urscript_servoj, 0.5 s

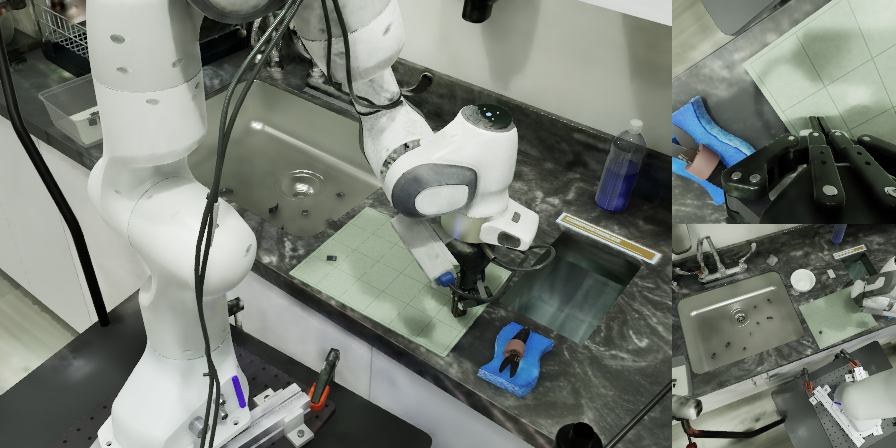R joints -11 2 -26 -155 3 157 -5, 324 -253 18, 0 0 -100, 58 82 0, 5. Camera -439 -544 830, 64 44 -63, 57 -82 1
servoj([-0.1931, 0.0281, -0.4624, -2.7021, 0.0468, 2.7382, -0.0931])
rq_move(242)

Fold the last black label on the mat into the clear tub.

servoj([-0.1735, -0.1746, -0.4078, -2.7438, -0.1211, 2.5755, 0.1098])
rq_move(255)
